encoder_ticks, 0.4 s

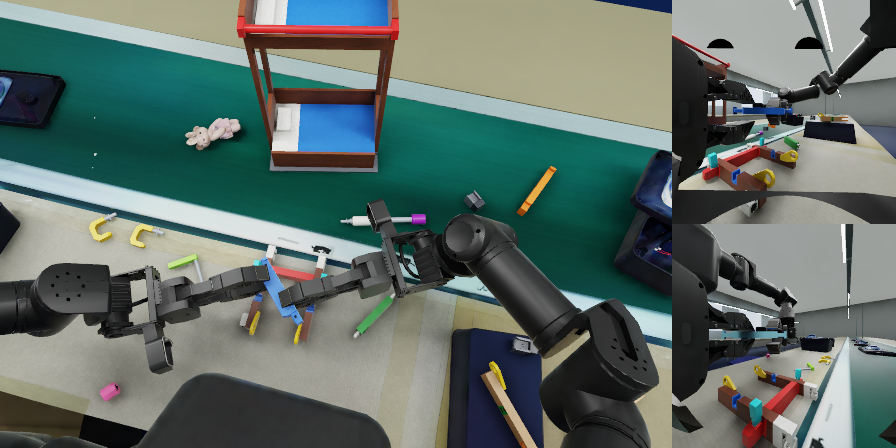R joints -56 -29 75 -70 -108 69 47, 283 79 133, -51 86 -1, 0 -1 -100, 14. L joints -93 85 -144 -122 -44 -5 42, 310 131 130, 50 -86 0, -1 0 -100, 36. Camera 126 -43 881, 38 10 -92, 25 -97 0
1410,1718,2902,1249,824,2835,2580,14,990,3019,405,659,1552,1992,2528,36

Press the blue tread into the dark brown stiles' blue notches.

1409,1718,2903,1251,825,2836,2581,0,986,3039,405,662,1539,1973,2531,38
